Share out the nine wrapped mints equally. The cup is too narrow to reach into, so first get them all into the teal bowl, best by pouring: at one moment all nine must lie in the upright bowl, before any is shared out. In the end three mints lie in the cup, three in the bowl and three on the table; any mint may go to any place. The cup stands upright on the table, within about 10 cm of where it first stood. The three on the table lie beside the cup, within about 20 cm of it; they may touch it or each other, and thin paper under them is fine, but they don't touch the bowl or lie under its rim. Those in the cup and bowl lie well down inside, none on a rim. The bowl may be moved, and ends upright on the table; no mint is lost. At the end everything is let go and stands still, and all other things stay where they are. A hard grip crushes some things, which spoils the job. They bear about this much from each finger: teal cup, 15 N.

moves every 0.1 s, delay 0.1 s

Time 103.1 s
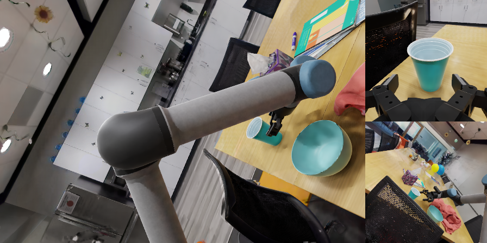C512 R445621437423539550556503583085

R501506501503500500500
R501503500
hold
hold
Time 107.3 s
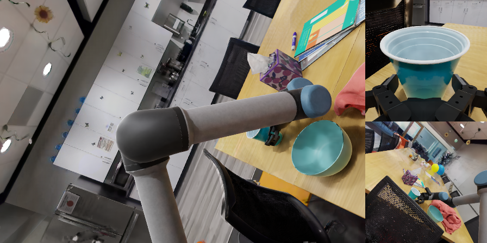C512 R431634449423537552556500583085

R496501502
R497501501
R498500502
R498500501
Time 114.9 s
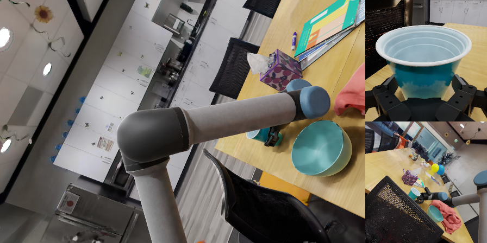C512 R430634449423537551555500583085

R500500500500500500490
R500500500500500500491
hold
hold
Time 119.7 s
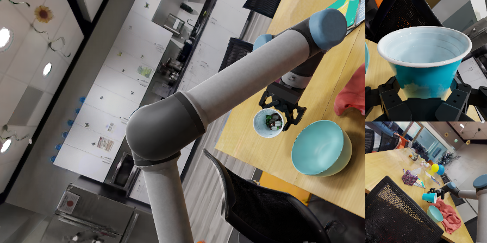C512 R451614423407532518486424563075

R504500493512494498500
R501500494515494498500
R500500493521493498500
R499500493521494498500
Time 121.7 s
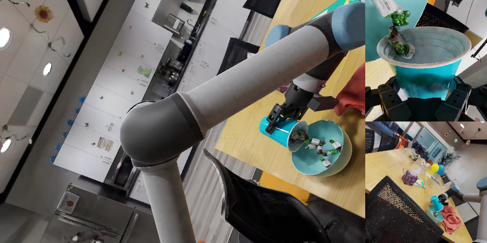C512 R452609404404522515473419448075

R501497492510497500500
R502498493509498500500
R502498494508499501500
R502499493508499501500
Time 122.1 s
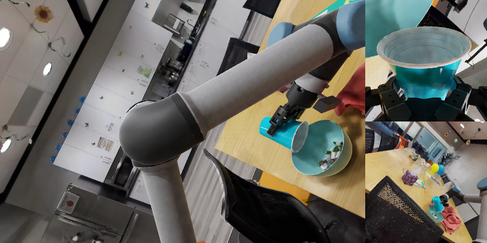C512 R452607401403519515475427437075

R502500494508499501500
R502500494507499501500
R502500496506499502500
R501501496505499501500
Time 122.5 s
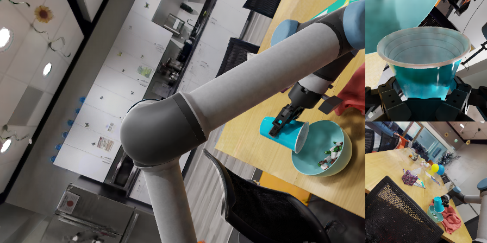C512 R453606399403517516477433430075

R501501496505499501500
R501501496505499501500
R502500496505499501500
R501501497505499501500
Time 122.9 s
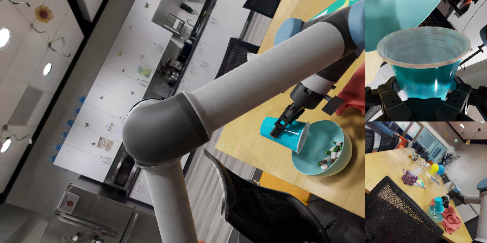C512 R453606398402515515479437425075

R501501497504499501500
R501501497504499501500
R502501497504500501500
R502501497504500501500
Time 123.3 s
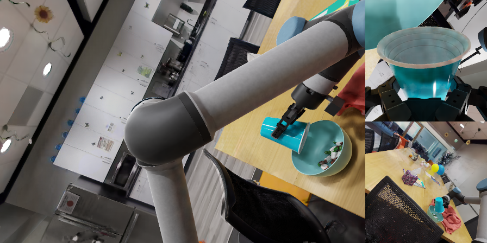C512 R454606397402513515480441422075

R501501498
R501501498503499501500
R501501498503499501500
R501501497504499501500
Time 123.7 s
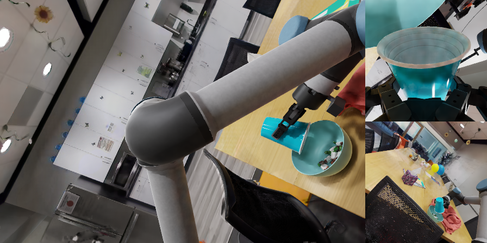C512 R454605396402511515481444419075

R501501497504500501500
R501502497504500501500
R501502498503500501500
R500502499
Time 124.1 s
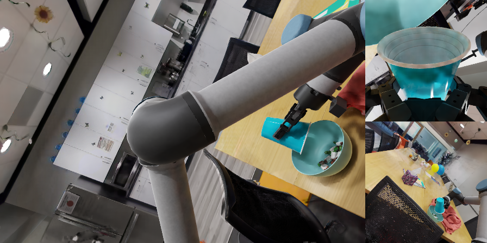C512 R454605395402510515482448417075

hold
hold
hold
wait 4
R498502505495501500500
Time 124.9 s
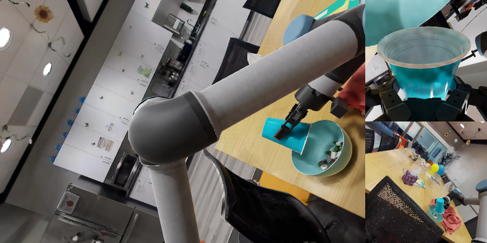C512 R454605395402509515482448416075

R496503510489502500500
R494503514485503500500
R493502515484503500500
R493502515486503500500
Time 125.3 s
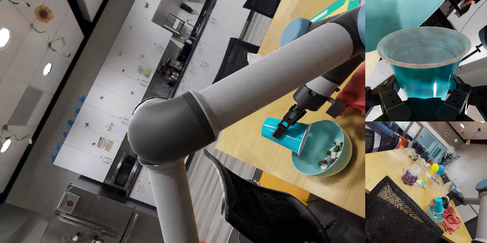C512 R453607398402511516480438424075

R493502515485503500500
R493502515485503500500
R493501514485503500500
R493501515486503500500
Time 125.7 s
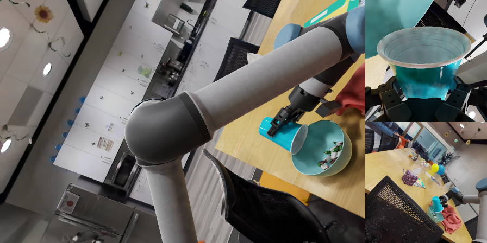C512 R451608403403514518478424438075

R493501515485503500500
R493501515486503500500
R493501515486503500500
R492501515485503500500
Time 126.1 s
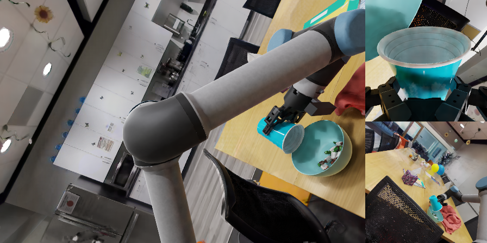C512 R449609408403518519475415454075

R492501515485502500500
R492501515485503500500
R493502515485503500500
R493501514486503500500
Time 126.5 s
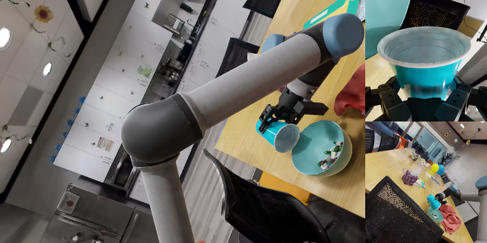C512 R446611413404521519474408472075

R493501514486503501500
R493501515485505501500
R494501513486504501500
R493502513486505502500
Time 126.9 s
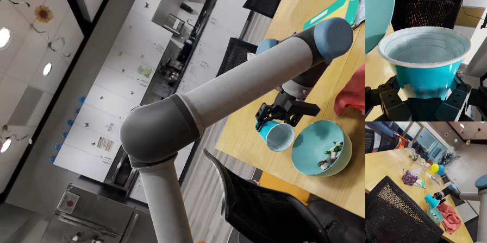C512 R444612417405524519474404491075

R493502514485505503500
R494502513487505503500
R494502513486505503500
R493503514484506504500
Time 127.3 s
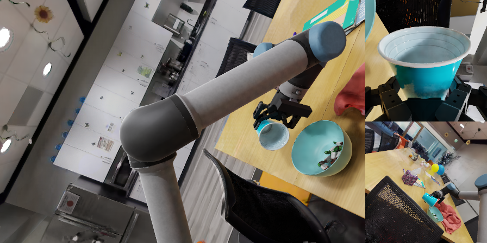C512 R442612422405525521477403509075

R494503511487505503500
R494503511487506504500
R493503512485507504500
R492503515481510506500
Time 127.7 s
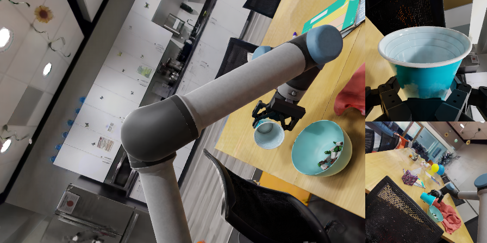C512 R441614425406525523482406528075

R492503514481511506500
R493503513482511507500
R493502514481511507500
R493502514482510507500
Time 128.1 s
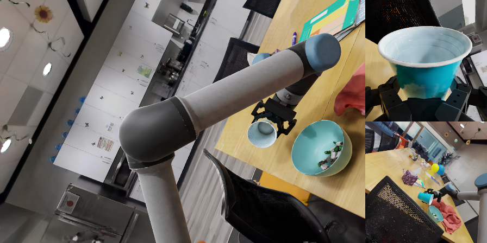C512 R439615430408524530495414552075

R493503514482511506500
R493503514482511506500
R493502514482511506500
R493501514482510507500
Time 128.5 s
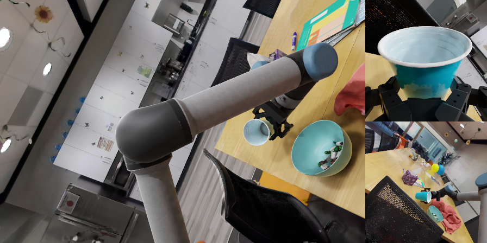C512 R437617435411525537510429570075

R493501513482510507500
R493502514481511507500
R493502514481511506500
R493502514482511506500
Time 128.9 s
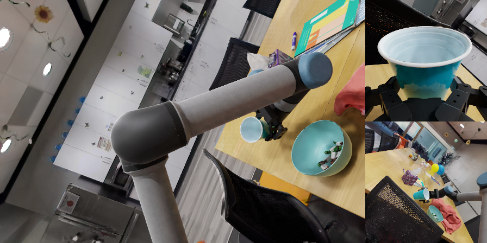C512 R435619439414527543525449582075

R493501513482510507500
R493501513482511507500
R493501514482511507500
R493501514482511506500
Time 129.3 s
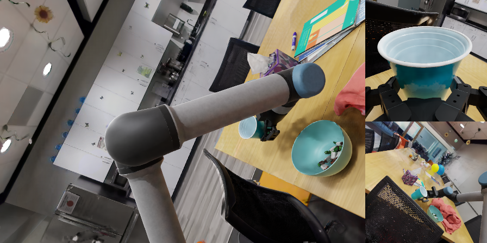C512 R433620444418531548540472587075

R493502514482510507500
R494506510486508505500
R495510508490506504500
R496513506493504502500
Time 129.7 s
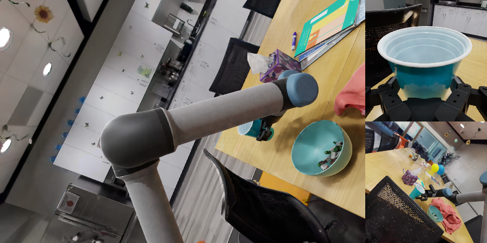C512 R431622448422536551552493585075

R496514506493504503500
R496510503496502502500
R496511501
R497513501
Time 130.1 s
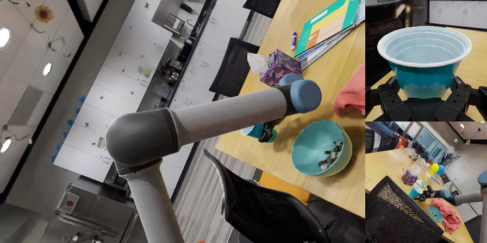C512 R431627449423537552556500583075

R498516501
R498513501
R498509501
R498506501
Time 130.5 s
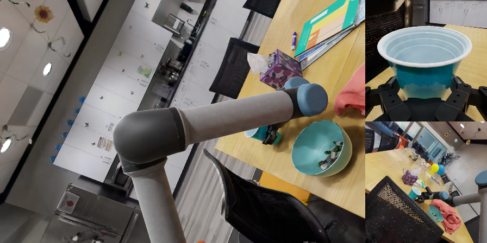C512 R430632449423537551556500583075

R498505501
R498505501
R498503501
R498501501
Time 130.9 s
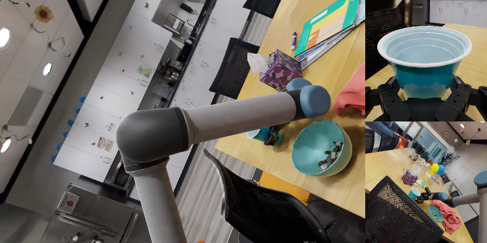C512 R430634449423537552556500583075

R498500501500500500510
R498500501500500500510
R498500501500500500509
hold
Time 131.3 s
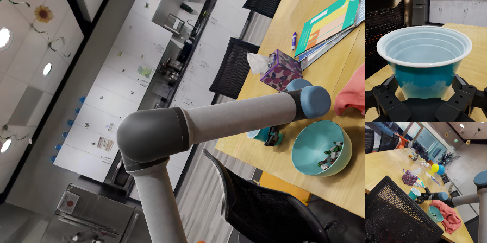C512 R430634449423537552556500583085

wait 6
R505497497
R509495494
R513492492
R514492491
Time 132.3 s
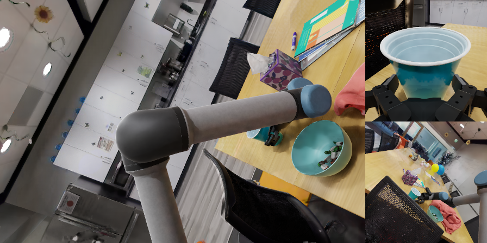C512 R431633448423537551556501583085

R515491491
R514492491
R513492492
R510494495
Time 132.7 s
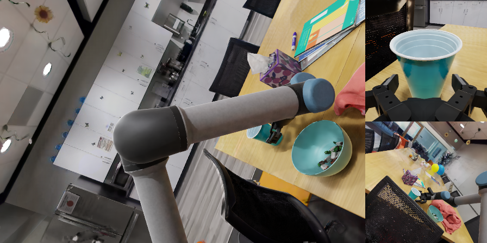C512 R435631445423537551556501583085

R511492495
R511490494
R514487492
R513487492
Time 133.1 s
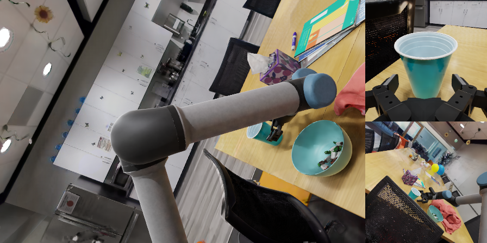C512 R438628443423537551556501583085

R514487492
R513488492
R514487492
R510491494
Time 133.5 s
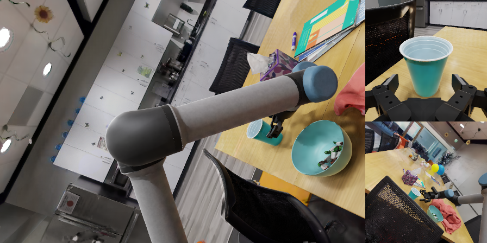C512 R442624441423537551556501583085

R507494497
R503498499
R503498499
R503498499
R503498499
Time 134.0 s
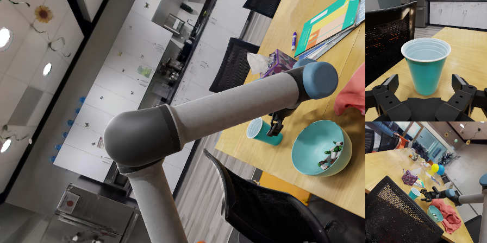C512 R444623440423537551556501583085

R502499500
hold
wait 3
R500500497499500499500
R499500490495499497500
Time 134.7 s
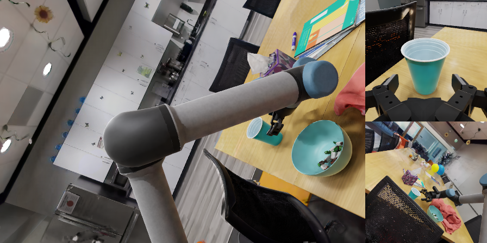C512 R444623440423537551556500583085

R498501480490498494500
R499502469484498491500
R502503460479499488500
R506503453475502485500
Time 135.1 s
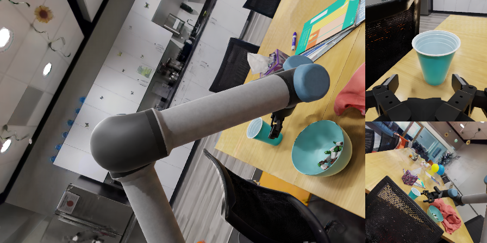C512 R444623432426551544554507584085

R512503447473505482500
R518502443472509479500
R524498441471513476500
R528494441473517474500
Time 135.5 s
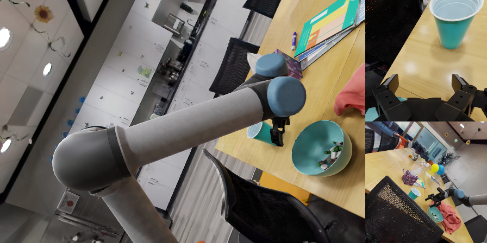C512 R450624412445579526563520575085

R531489442475520474500
R530485445479522474500
R527482451483522476500
R522482459487519479500
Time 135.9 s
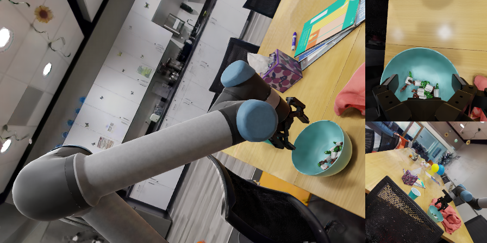C512 R462619392480598509585513551085

R517485468491515485500
R510490480495510490500
R503496491498505496500
R499500498
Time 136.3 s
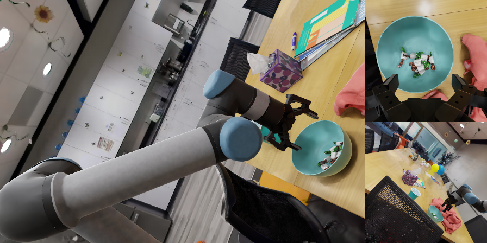C512 R468614381500600500594500534085

R498501499
hold
hold
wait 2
R496506502500501502460
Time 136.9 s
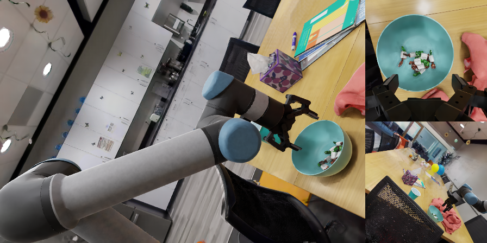C512 R468614381500600500594500533085

R492510503500502504460
R489513504500503506460
R489512504500503506460
R491511504500503506462
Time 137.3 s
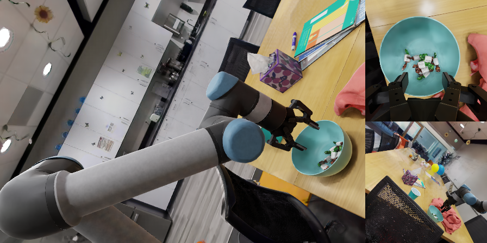C512 R465617382495600500595505531049

R491511504500503505476
R490511505500503505489
R489513505500503506500
R489513505500503506500
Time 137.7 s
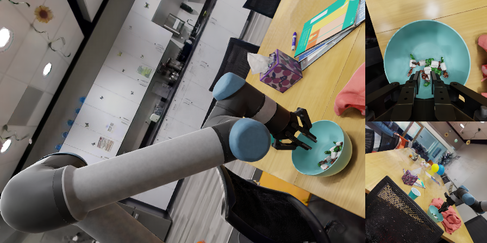C512 R462621383489599500596511527018

R489513505500503506500
R489512505500503506500
R490512504501503506500
R491512504501503505500
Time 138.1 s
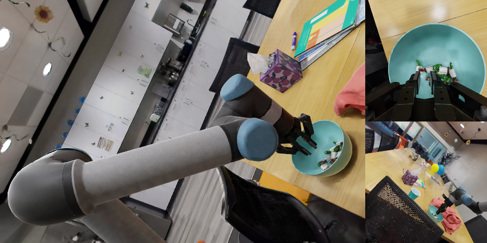C512 R458625384481598500596518523018

R491513504500503505500
R490514504500503505500
R489514504500503506500
R492510503500502504500
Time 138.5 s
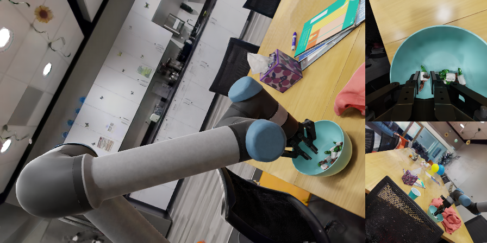C512 R454630385475597502595524520018

R496508502
R498508501
R498509501
R497509501
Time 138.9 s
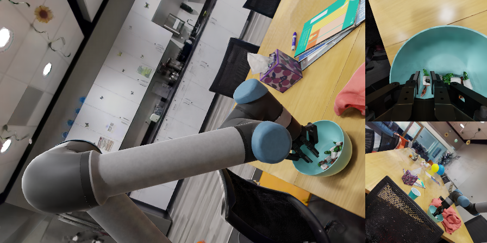C512 R453633385473596502595527518018

R497508501
R496509501
R496509501
R497509501
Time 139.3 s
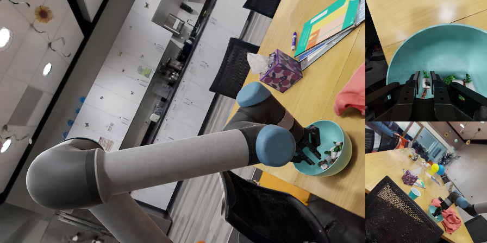C512 R452636386473596502595527518018

R497509501
R497509501
R496509501
R496509501
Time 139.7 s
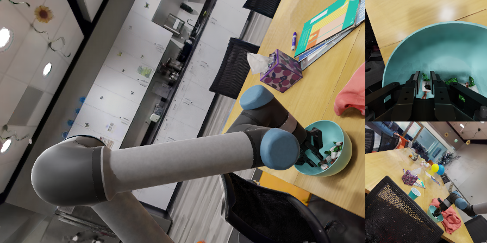C512 R451639386473596502595527518018

R497506501
R498503501
R501502502500500496500
R504502502500500492500
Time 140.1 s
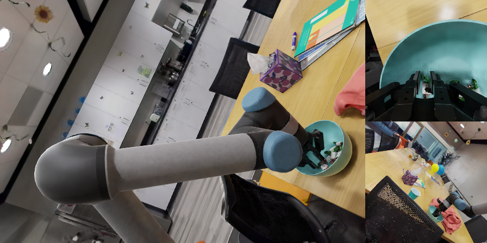C512 R451640386473596502595526518018

R507502502500500488500
R508502502500500487500
R507501502500500488500
R506501502499500490500
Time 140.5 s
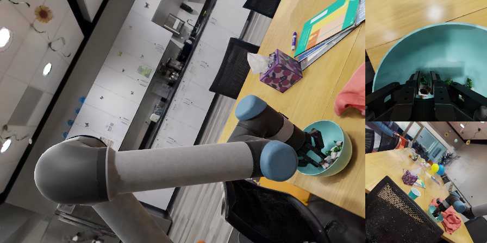C512 R453641386487599502598513518018

R503500501499500495500
hold
hold
hold
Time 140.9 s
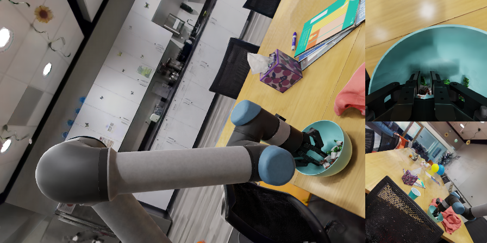C512 R454641387493600501598507518018

R500500500500500500482
R500500500500500500482
R500500500500500500484
R500500500500500500493
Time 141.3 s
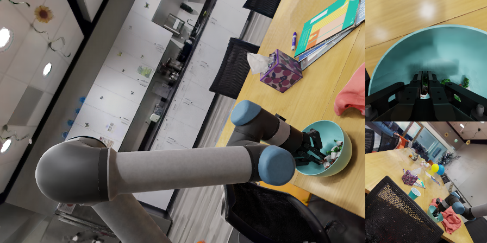C512 R454641387493600501598507518008

R500500500500500500493
R500500500500500500493
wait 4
R501494500
R501488500
R501483500
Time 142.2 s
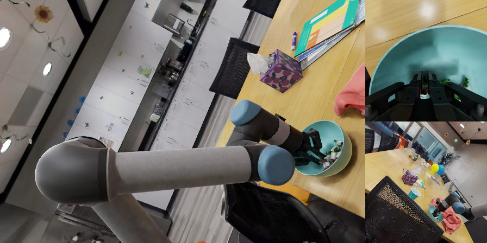C512 R454640387493600501598507518008

R502483499
R502488500
R502488499500499499493
R501487499500499498493
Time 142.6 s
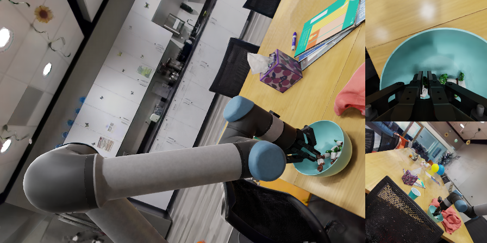C512 R454635387493600501598507518008

R501483499500499497493
R500483499
R500483499499500498493
R499483499499500498493
